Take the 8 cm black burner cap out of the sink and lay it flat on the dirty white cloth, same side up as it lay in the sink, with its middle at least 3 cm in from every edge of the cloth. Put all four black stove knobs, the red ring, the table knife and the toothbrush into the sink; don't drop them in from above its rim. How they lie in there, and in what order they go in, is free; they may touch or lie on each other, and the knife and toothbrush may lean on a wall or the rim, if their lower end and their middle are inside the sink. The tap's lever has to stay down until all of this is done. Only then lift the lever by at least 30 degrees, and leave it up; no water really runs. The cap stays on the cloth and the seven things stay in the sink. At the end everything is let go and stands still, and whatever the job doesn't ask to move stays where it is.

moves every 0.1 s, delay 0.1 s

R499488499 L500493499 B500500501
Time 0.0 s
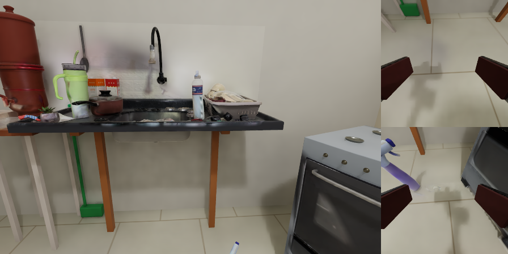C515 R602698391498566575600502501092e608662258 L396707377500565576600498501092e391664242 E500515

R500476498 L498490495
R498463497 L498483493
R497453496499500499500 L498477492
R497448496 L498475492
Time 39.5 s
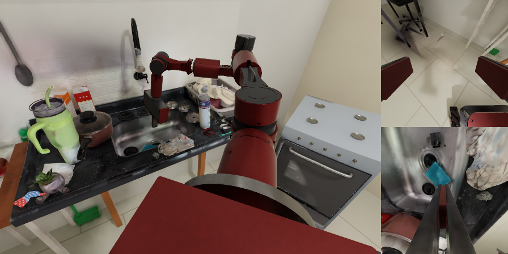C537 R462626425482598507555516418000e550555423 L358684180430565529537498593092e479656127 E431537

R503496500
hold
hold
hold
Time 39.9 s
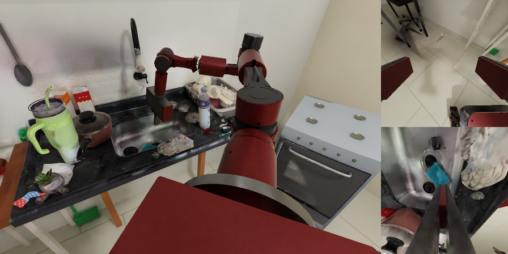C537 R463625425482598507556517419000e553554422 L358684180430565529537498593092e479656127 E431537

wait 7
R493494503499501496500
R486488505498501493500
R474482506496502489500
R466477509495503485500
R467479505495502487540
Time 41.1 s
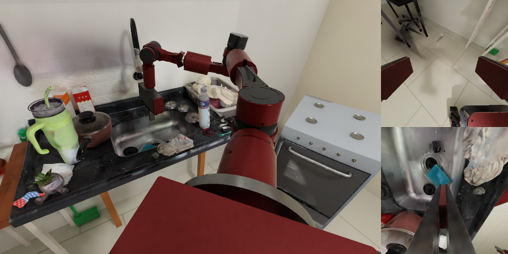C537 R455619428496600503555505417000e537554423 L358684180430565529537498593092e480656127 E431537

R473483503496501489540
R485491501498500494540
R495497499500500499540
R500499500500500500535
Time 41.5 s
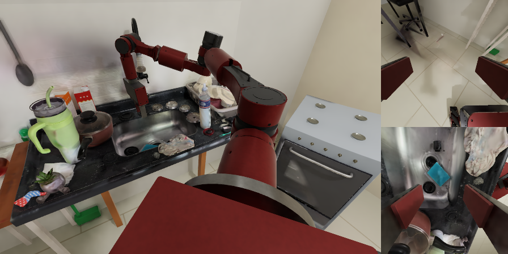C537 R446614430509600499554494416067e516552422 L358684180430565529537498593092e479656127 E431537

R500500500500500500515
hold
hold
hold
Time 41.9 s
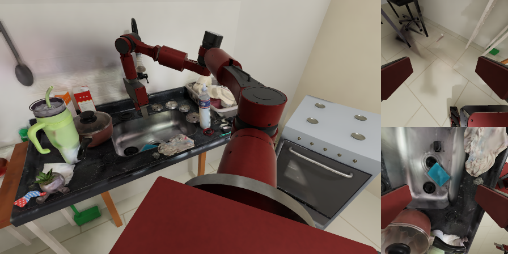C537 R446614430509600499554494416092e515553421 L358684180430565529537498593092e479656127 E431537

R490508503500501501500e493505499
R466532509500503504500e476519496
R445564514500504506500e460537490
R441592514501505506500e453553484
R455607509500506503500e458560479
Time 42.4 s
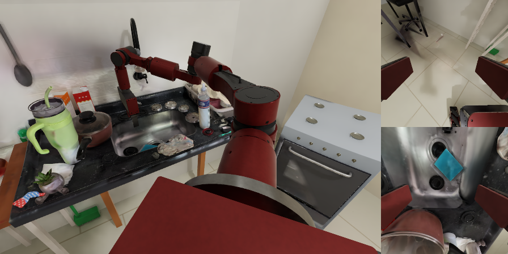C537 R429633435501600500550499413092e505563419 L358684179430565529537498593092e479656127 E431537

R476601502500505500500e468555477
R491569497500503499500e483537484
R499528497e494515493
R500505499
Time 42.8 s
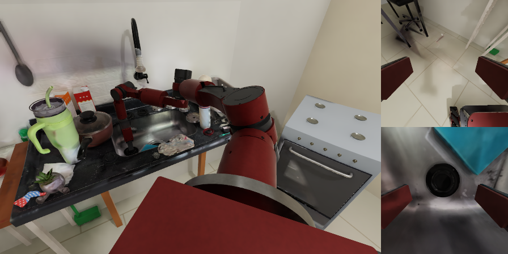C537 R420667436500600500544499410092e493582411 L358684180430565529537498593092e479656127 E431537

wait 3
R500501500
R500502500
R500502500
R500503500
R500502500
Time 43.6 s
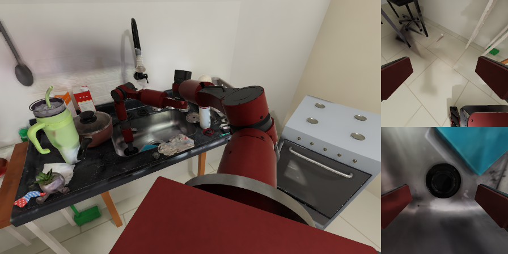C537 R420668437500600500544500410092e492583411 L358684180430565529537498593092e479656127 E431537

R500502500
R500502500
R499502500
R500502500
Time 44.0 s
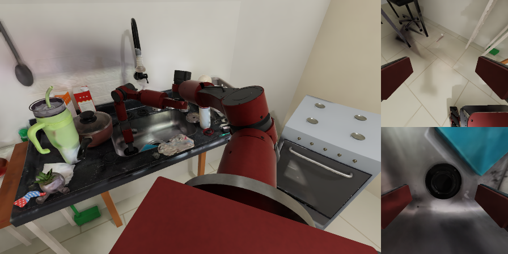C537 R419669437500600500544500410092e492583411 L358684180430565529537498593092e479656127 E431537

R500503500
R500503500
R500502500
R500502500
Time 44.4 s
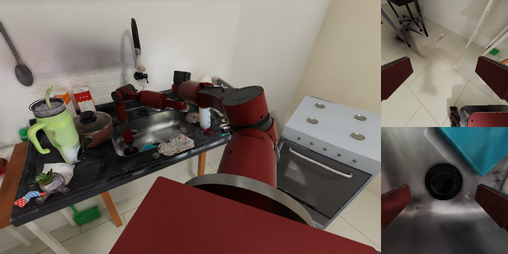C537 R419670437500600500544500410092e492584410 L358684180430565529537498593092e479656127 E431537

hold
R500502500
R500503500
R500503500
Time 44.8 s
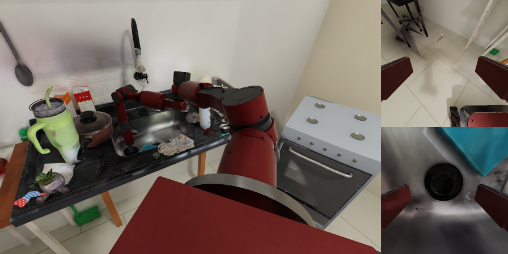C537 R419671437500600500544500410092e492584410 L358684180430565529537498593092e479656127 E431537

R500502500
R500502500
R500503500
R500502500
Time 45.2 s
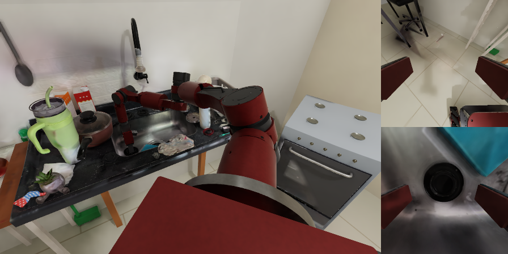C537 R419672437500600500544500410092e492585410 L358684180430565529537498593092e479656127 E431537

R500502500
R500502500
R500502500
R500502500
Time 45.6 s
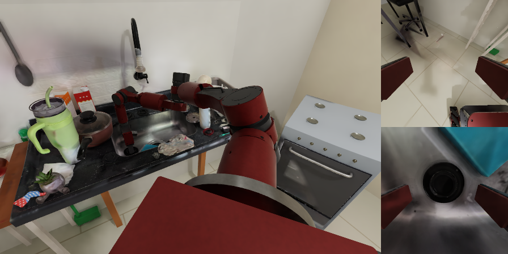C537 R419673437500600500544500410092e491585410 L358684180430565529537498593092e479656127 E431537

R500503500
R500503500
hold
R500502500
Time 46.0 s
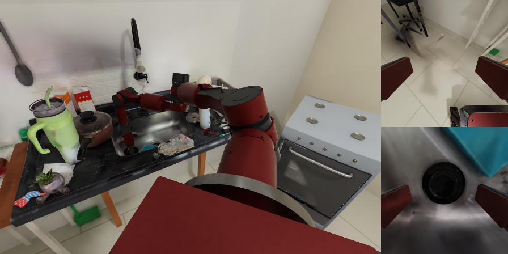C537 R419674437500600500544500410092e491586409 L358684180430565529537498593092e479656127 E431537

R500502501
R500502500
R500503500
R500503500
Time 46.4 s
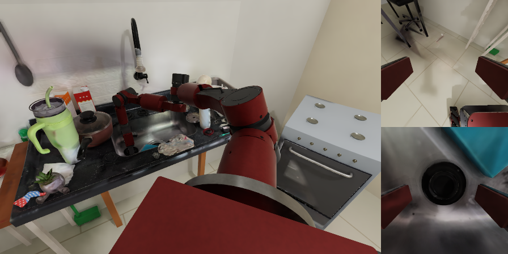C537 R419675437500600500544500410092e491586409 L358684180430565529537498593092e479656127 E431537

R500502500
R500501500
R500502500
R500503500
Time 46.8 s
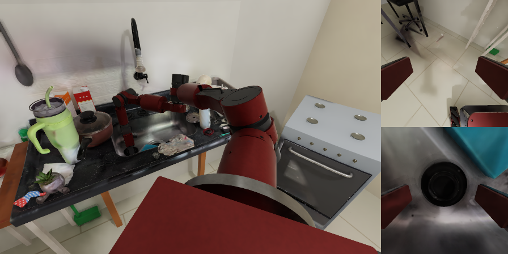C537 R419676437500600500544500410092e491586409 L358684179430565529537498593092e479656127 E431537

R500503500
R500502500
R500502500
R500502500
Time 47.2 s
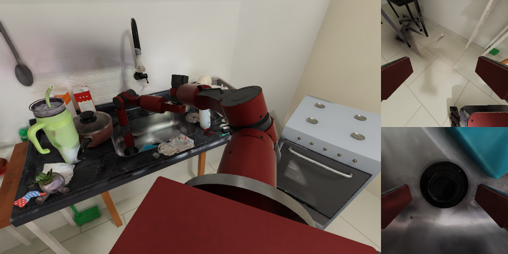C537 R419677437500600500544500410092e490587409 L358684179430565529537498593092e479656127 E431537

R500502500
R500502500
R499502500
R500502500
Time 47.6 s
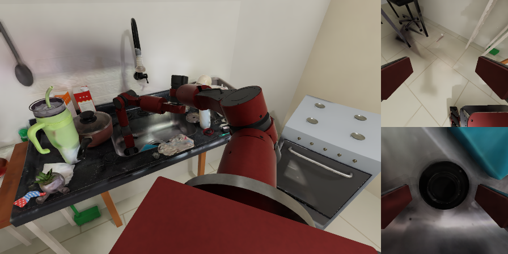C537 R419678437500600500544500410092e490587408 L358684179430565529537498593092e479656127 E431537

R500502500
R500503500
R500503500
R500502500
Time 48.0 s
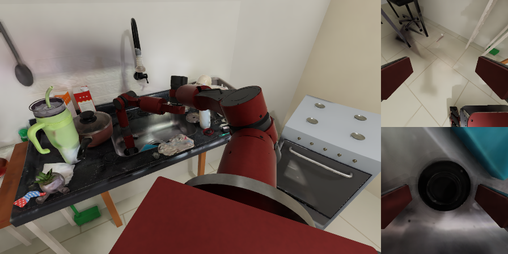C537 R419679437500600500544500410092e490588408 L358684179430565529537498593092e479656127 E431537

R500502500
R500502500
R500502500
R500503500
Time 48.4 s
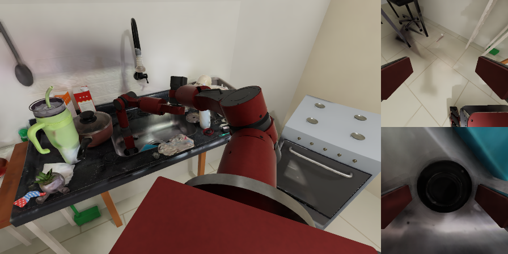C537 R419680437500600500544500410092e489588408 L358684179430565529537498593092e479656127 E431537

R500503500
R500502499
R500502499
R500502500
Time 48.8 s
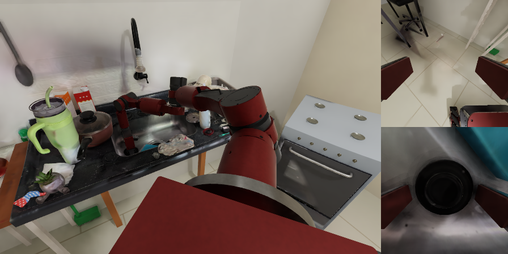C537 R419681437500600500544500410092e489588407 L358684179430565529537498593092e479656127 E431537

R500502501
R500503500
R501503500
R501502500
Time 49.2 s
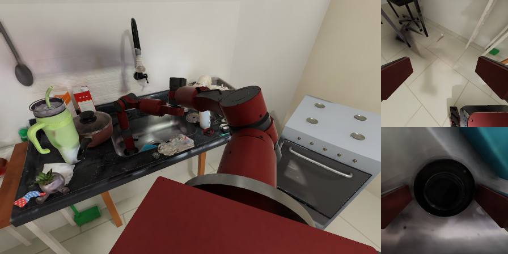C537 R419682437500600500544500410092e489589407 L358684179430565529537498593092e479656127 E431537

R500502500
R500500500
R500500500
hold
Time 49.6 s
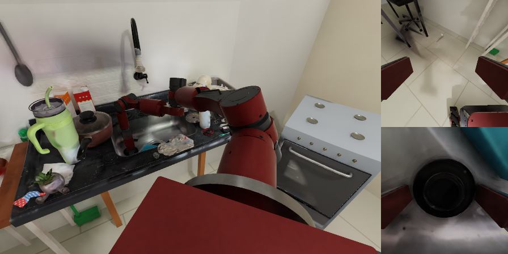C537 R419682437500600499544500410092e489589407 L358684179430565529537498593092e479656127 E431537

R500500500
R500498500
hold
hold
R501500500
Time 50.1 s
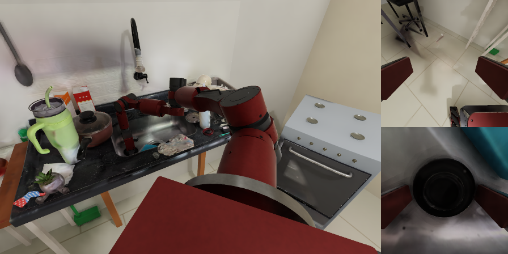C537 R419682437500600500544500410092e489589407 L358684179430565529537498593092e479656127 E431537

hold
hold
hold
R500501500500500500460
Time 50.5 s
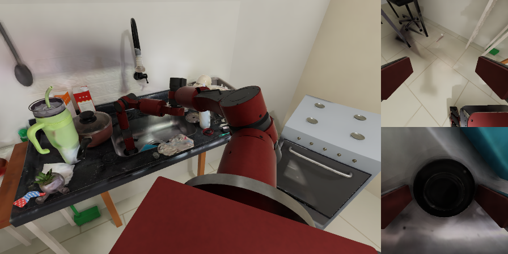C537 R419682437500600500544500410092e489589407 L358684179430565529537498593092e479656127 E431537

R500501500500500500460
R500500500500500500460
R500500500500500500460
R500501500500500500460
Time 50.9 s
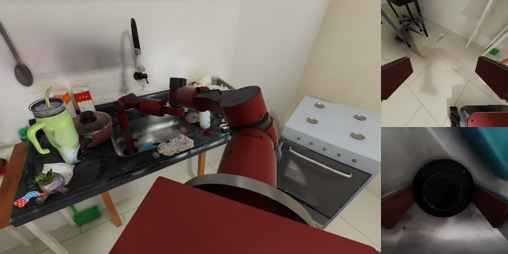C537 R419682437500600500544500410080e489589407 L358684179430565529537498593092e479656127 E431537

hold
hold
R500499500
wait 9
R500488500
R500476499
R513466497500499501490
R525460494501498502490
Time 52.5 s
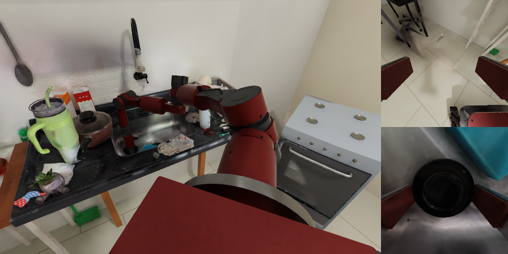C537 R420674435499600499545500411080e495586411 L358684179430565529536498593092e480656127 E431537

R532461493501497502490
R537462493501497502490
R538463493502497502490
R538463493502497503490
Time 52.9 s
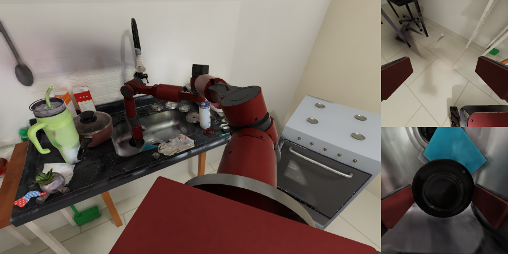C537 R434659432497600501548503412080e513579419 L358684180430565529537498593092e479656127 E431537

R538463492501496503490
R538463492501496503490
R538465492502496504490
R538465492502496504490
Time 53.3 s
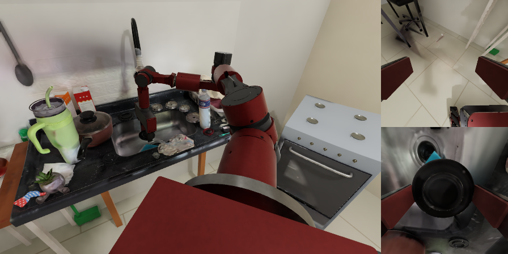C537 R450644428492600502553506416080e534569423 L358684180430565529537498593092e479656127 E431537

R533471493502496504490
R527478494502496504490
R514489497501498502490
R503497500
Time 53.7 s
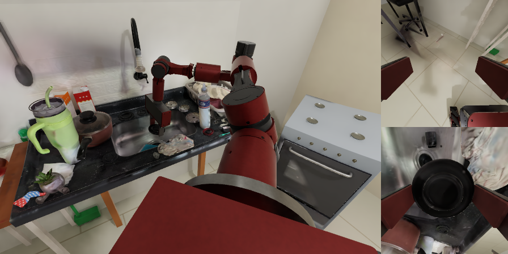C537 R463633424486599504558512419080e551560423 L358684180430565529537498593092e479656127 E431537

hold
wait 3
R528512494500497496490e517494497
R580532477497492488490e546482489
R590532471495492486490e549479486
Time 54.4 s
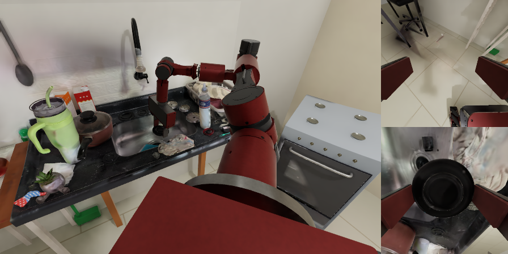C537 R473637421491600503562508422080e556558422 L358684179430565529536498593092e479656127 E431537

R545513485497497493490e524489492
R509501498
hold
hold
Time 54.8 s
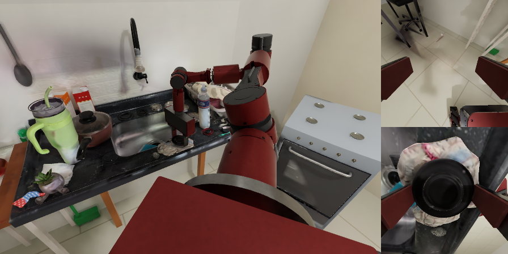C537 R490643415501600499566499425080e566554419 L358684179430565529537498593092e479656127 E431537

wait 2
R499503500
R499507500
R500508500
R500508500
R500507500
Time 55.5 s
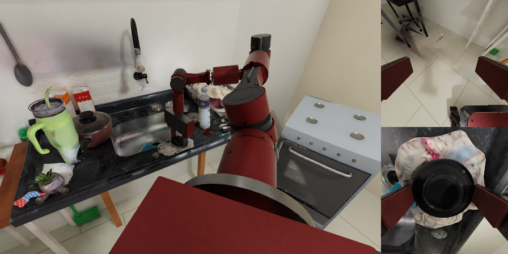C537 R490646416500600499566500425080e566554419 L358684180430565529537498593092e479656127 E431537

R500507500
R500504500501500500514
R500500500501500500513
R500500500500500500506
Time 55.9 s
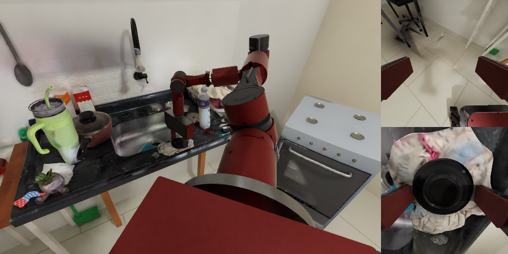C537 R490647416500600500566500425090e565554419 L358684180430565529537498593092e479656127 E431537

hold
hold
hold
hold
